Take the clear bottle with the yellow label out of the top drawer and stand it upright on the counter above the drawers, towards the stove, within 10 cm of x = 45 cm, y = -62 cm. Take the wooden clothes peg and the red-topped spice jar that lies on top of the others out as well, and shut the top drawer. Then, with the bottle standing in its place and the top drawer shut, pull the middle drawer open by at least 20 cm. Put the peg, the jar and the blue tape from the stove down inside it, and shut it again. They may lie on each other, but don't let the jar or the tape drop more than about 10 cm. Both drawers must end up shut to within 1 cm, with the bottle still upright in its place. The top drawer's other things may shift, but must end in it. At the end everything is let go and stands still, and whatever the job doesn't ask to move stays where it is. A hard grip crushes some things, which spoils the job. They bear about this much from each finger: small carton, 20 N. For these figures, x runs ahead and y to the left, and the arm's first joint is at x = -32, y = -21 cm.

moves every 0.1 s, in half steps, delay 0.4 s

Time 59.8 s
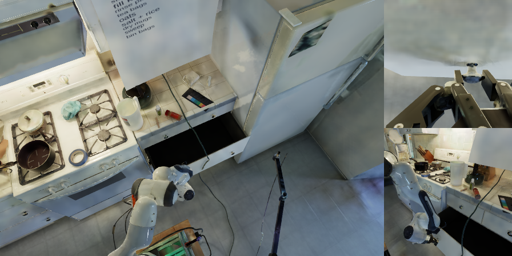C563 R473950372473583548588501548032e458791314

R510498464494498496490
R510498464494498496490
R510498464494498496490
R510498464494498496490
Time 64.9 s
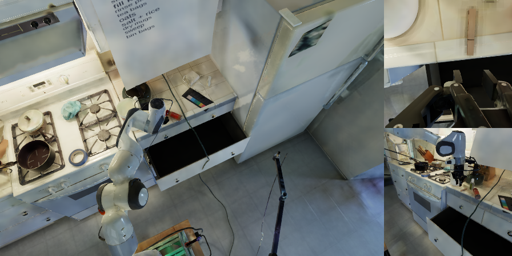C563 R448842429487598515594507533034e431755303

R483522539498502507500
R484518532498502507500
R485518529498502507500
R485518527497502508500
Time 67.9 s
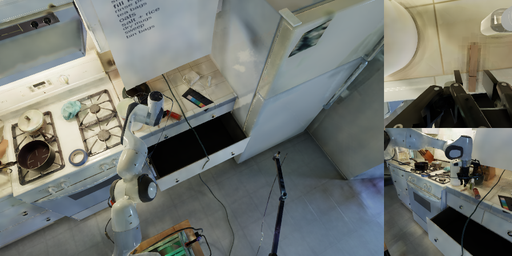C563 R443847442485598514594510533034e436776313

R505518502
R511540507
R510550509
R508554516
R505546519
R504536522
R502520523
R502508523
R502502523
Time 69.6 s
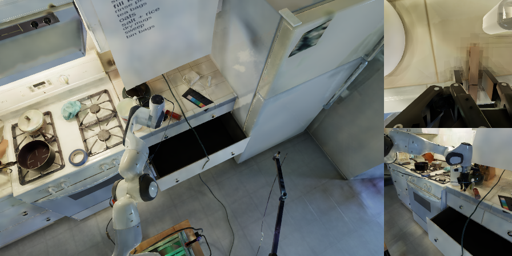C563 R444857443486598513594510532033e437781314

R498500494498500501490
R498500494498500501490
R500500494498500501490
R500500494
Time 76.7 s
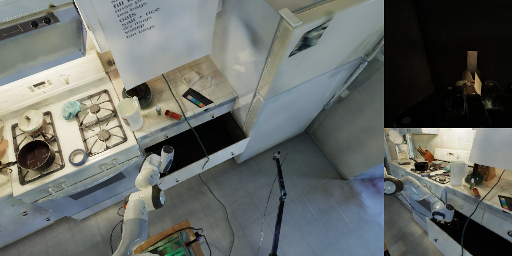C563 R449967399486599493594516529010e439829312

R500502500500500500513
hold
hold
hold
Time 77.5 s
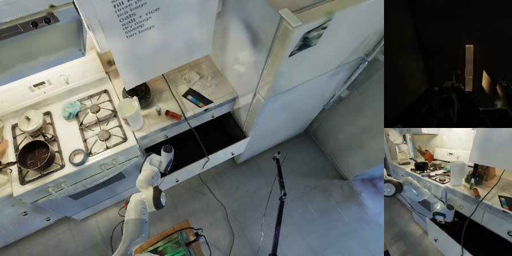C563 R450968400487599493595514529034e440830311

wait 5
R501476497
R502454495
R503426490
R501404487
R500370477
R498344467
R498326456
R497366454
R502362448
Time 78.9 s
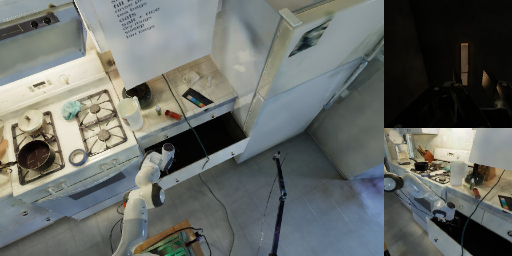C563 R452960402487599494594514530034e439821314

R507360446
R514344446
R514328452500500496500
R510366458
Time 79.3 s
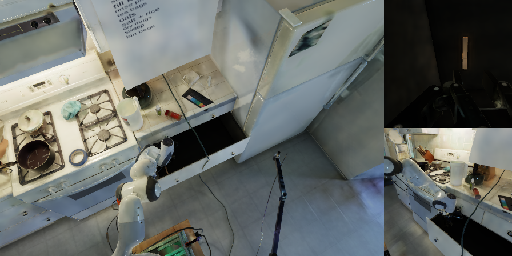C563 R451940402486599494594516530034e436799316

R509364456499496498500
R514360463502490495522
R523346470505482492522
R528330485511472489520
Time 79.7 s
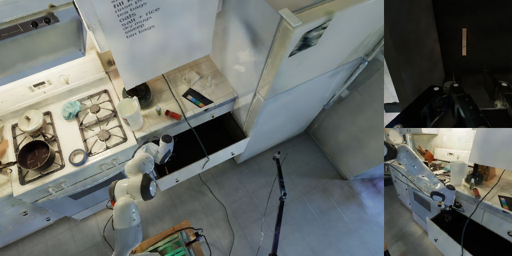C563 R453920399487599494594514530034e434781314

R528324496517464489511
R528344500517462489500
R526368501517464489500
R527390505519464488500
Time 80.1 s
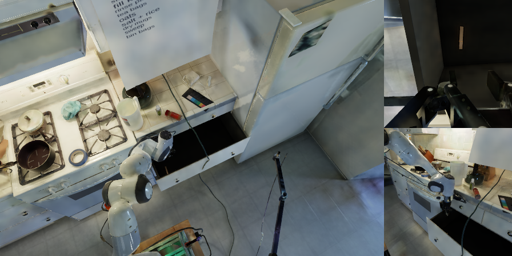C563 R455901399489599497592511536049e432766308

R530404512521462488500
R533410520522460485500
R533410524522460485500
R534410528523460487500
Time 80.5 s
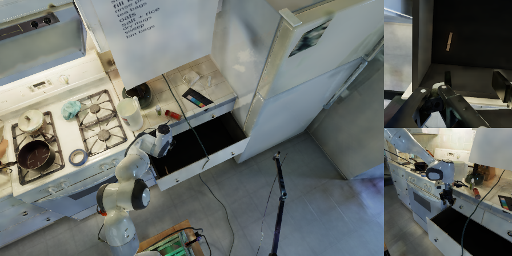C563 R458878402493600505584504554057e433752301

R534410532523462487500
R536412540523462487500
R534416545524464489500
R536410572524460489500
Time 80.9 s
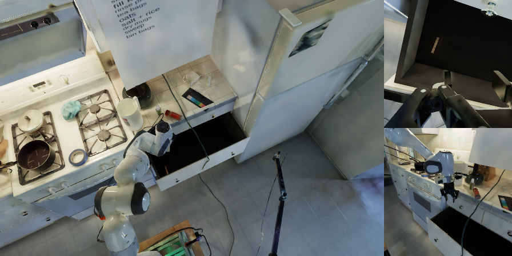C563 R461865407496599514571493570057e434746296

R539404598525458488500
R538422612522466490500
R533444614516474492500
R527472612511482494500
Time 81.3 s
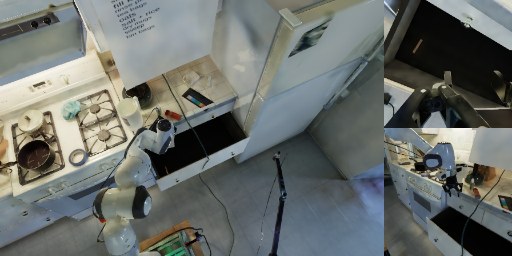C563 R466853413497597524556481581057e437743293

R522496616505488496500
R517512613503494497500
R514516593
R509520584
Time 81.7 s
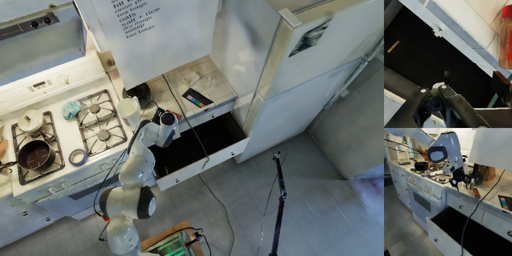C563 R470839426496594535541470586057e441744294

R503518576
R500514568
R497514561
R496514553
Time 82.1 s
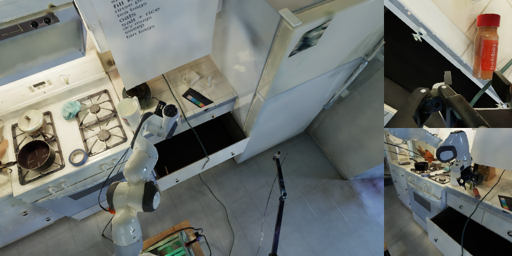C563 R472839438496593536536468588057e443753302

R496514546
R496512540
R498510533
R496508529
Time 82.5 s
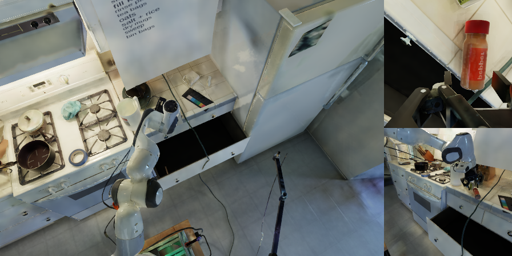C563 R472840446496593536535468588057e444762307

R495510527
R494510528
R497510525
R499510520
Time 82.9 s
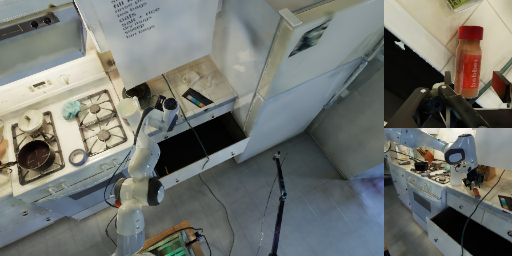C563 R471842450496593536535467588057e445767310

R499508515
R500506511
R499504509
R499504509
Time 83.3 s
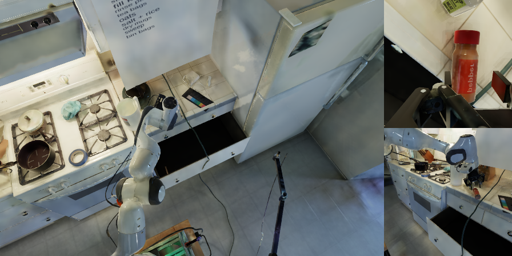C563 R470842452496593536535467588057e446771311

R500504506
R502504506
R501504504
hold
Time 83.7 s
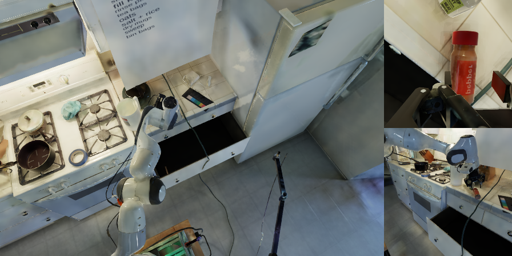C563 R470842453496593536536467587057e446772311

hold
hold
hold
hold
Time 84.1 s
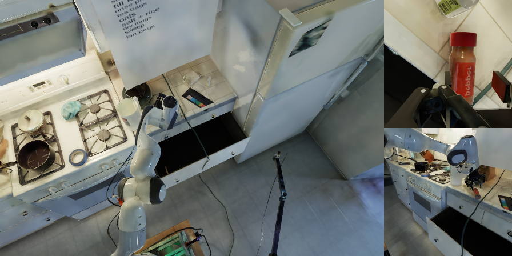C563 R470843454496593536537468587057e446774312

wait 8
R498520501
R497542503498502501500
R497556508
R499564513
R499554520
R499542526
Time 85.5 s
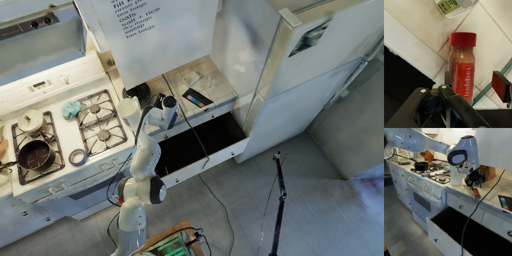C563 R470844454496593536537468587057e446775312

R501524525506502500500
R500512523506502500500
R501504519507502502500
R500500517507502502500
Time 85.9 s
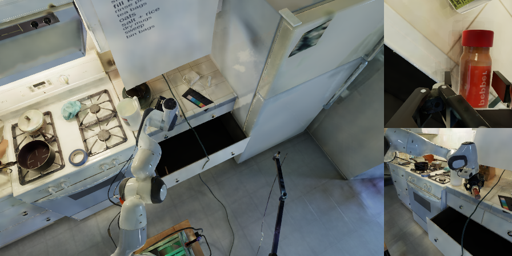C563 R470852453497594533537470588057e446779314

R500500517507502502500
R500500517507500502500
R499500515504500500460
R498502511503500501460
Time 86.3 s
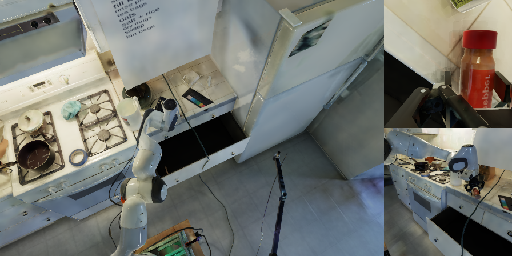C563 R470854454497594533538470588057e447782314

R498502507503500501460
R497502503500500500460
R498502501500500500460
R497502499500500500460
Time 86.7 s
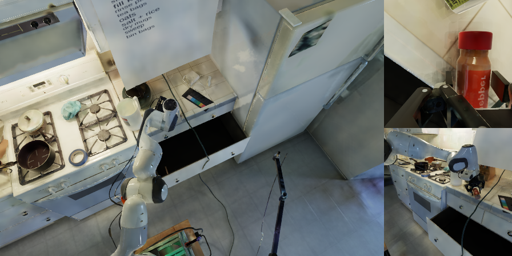C563 R470854455497594535538469587049e447783314

R499502498500500500460
hold
hold
hold
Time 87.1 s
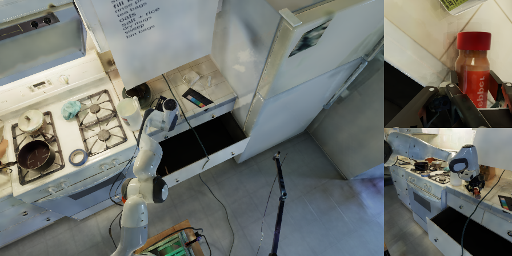C563 R470854456497593536538468587042e447784315

hold
R501482491
R503460486
R502440465
R500420444
R495422414
R490432388494500502490
R485448371493500503490
R480464358491506504490
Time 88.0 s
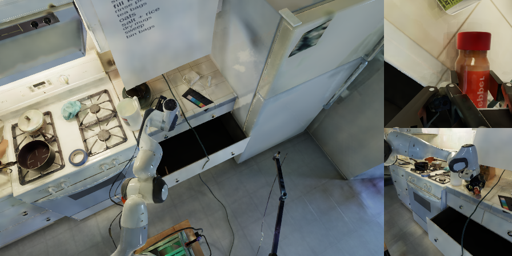C563 R471852456497593538539466586042e447781314

R478474352487512505490
R475480349487518505490
R472484352484526508490
R471488355484532508490
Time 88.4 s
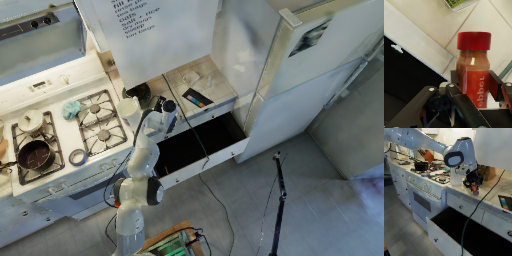C563 R471844448498593538540466585042e443765308

R472496359482536509490
R475502362481540507490
R477514367481540507490
R478522376479542508490
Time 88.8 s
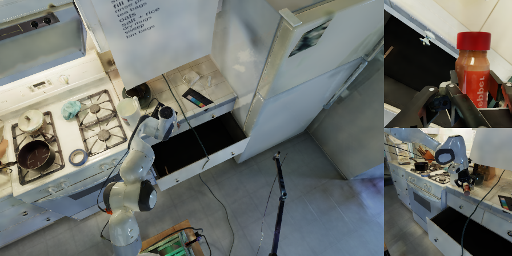C563 R468844433498595532549473583042e439751300

R480536386479542508490
R483546398481542507490
R484558414481538505490
R488564428481536505490
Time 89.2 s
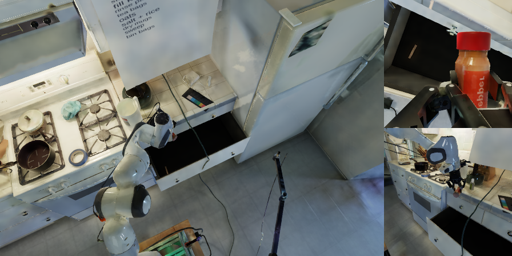C563 R464847417499597524566483573042e435744294

R489568442483534506490
R493578458485532506490
R493584471487530505490
R493588481487528505490
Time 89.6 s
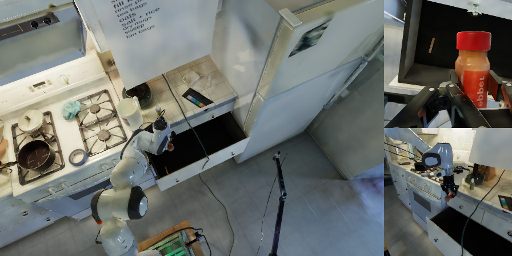C563 R462857405499599514580492559042e432742292

R492590490489524504490
R490588502491522505490
R493588509493520505490
R495590515495518504490
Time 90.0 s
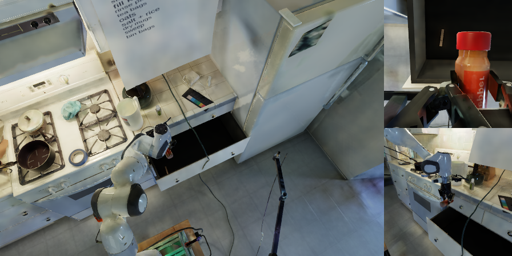C563 R461870399498600507589499545042e431746295

R497590516495516504490
R498590518497514503490
R499590520497512503490
R498590522499508503490
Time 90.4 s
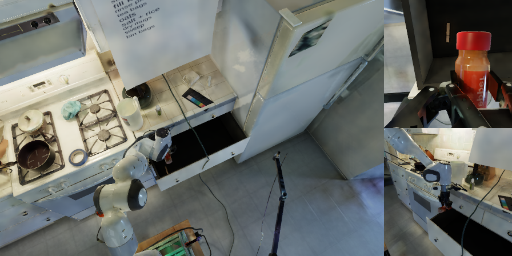C563 R459885396497600501594503535042e429754301

R498590522500508504490
R498590524501506504490
R498590524
R499590526
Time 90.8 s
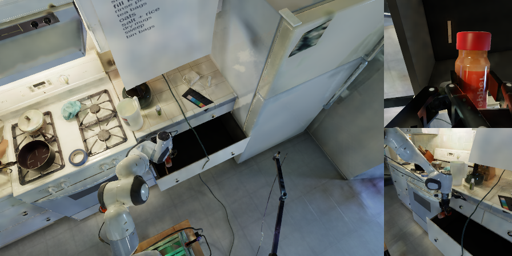C563 R459900396496600498596505529042e430763307

R497590527
R497592527
R498592529
R498592529
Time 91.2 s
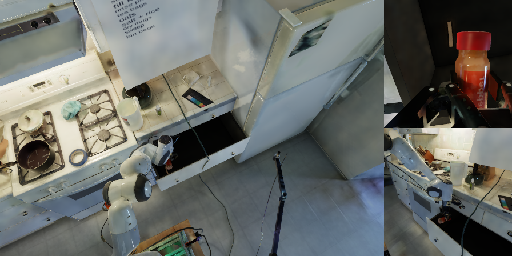C563 R459915396495600498596505526042e431774312

R499594530
R499594530
R497594531
R498594533
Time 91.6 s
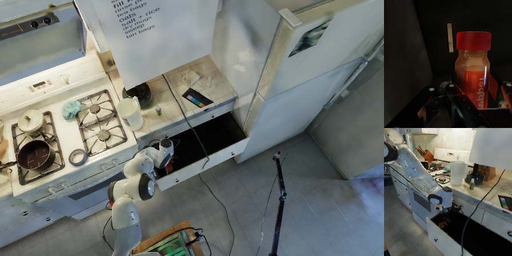C563 R458929397495600497596506526042e432786315

R498588533
R499566530
R499556530
R499544530
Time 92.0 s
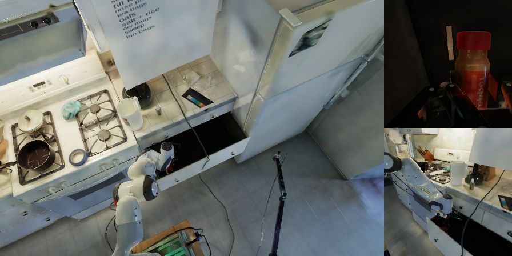C563 R458944397495600497596506526042e434799316

R498536529
R498524524
R497520520
R498516518
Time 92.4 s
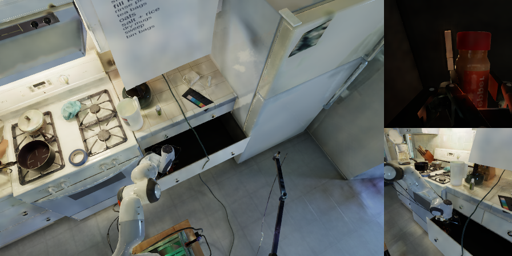C563 R458956399495600498597505525042e436811316

R497514516
R499512513
R498508511
R498508511
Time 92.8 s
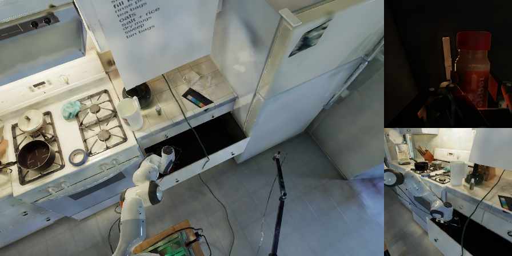C563 R458961400495600499597505525042e437818315

R500508511
R500506511
R502502510
R503496507
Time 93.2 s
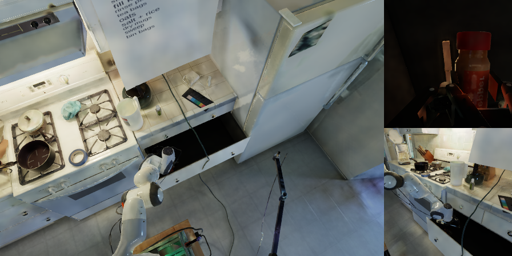C563 R458964401495600500597505525042e438823314

R503492507
R503490507
R503488507496498500514
R504490505496498500514
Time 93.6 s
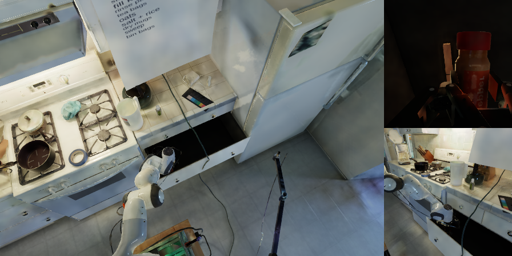C563 R457966401494600500597506525042e438825313

R503494503497498499514e513498501
R504500500499498498509
R499504496
R495502498
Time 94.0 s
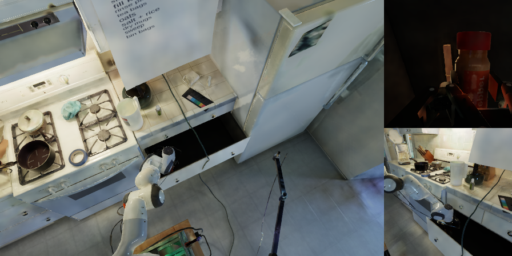C563 R457966402494600499597506525045e439826313

R493502498
R496500500
hold
hold
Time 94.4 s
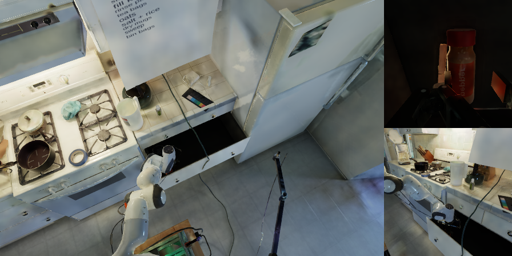C563 R458965402495600498596506526056e441826313

hold
hold
hold
hold
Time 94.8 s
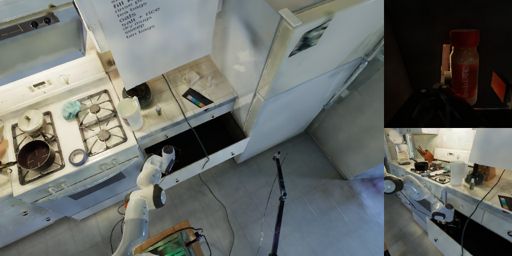C563 R457965402494600498596506526056e441826313

hold
hold
R497496499
R497496499
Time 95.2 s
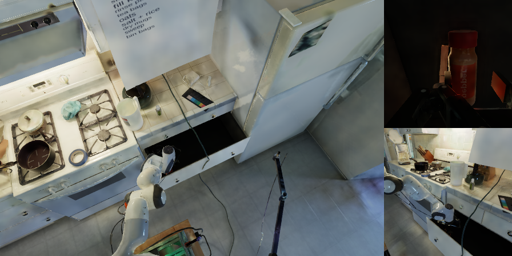C563 R458965403495600499596506526056e441826313

R497496499
R499496498
hold
hold
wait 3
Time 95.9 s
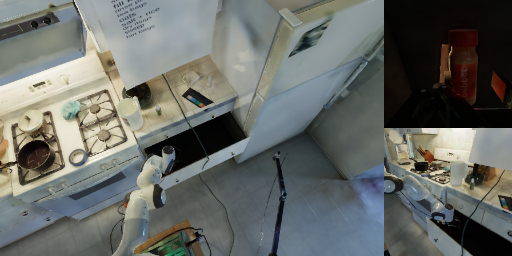C563 R458965402494600499596506526056e441826313

hold
hold
hold
hold
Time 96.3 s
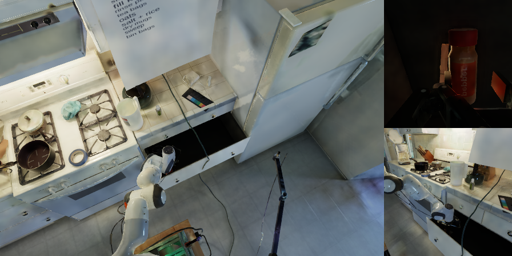C563 R458965402494600499596506526056e440825313

hold
R502478499
R502456499
R500428496
R499406492
R498374484
R498350477
R498332471
R500322466
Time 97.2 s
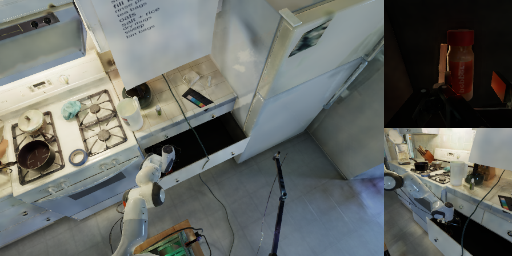C563 R458960403496600500596504526056e439819314

R500318461
R501320459
R496322455495502504500
R491324454495500504500
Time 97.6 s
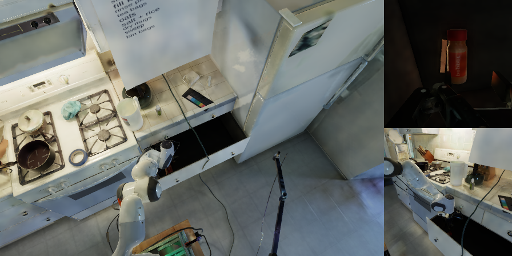C563 R458941404496600500596504527056e437800316

R476328449495496504492
R463332448494494502492
R442342443496490501493
R425350439496488501500
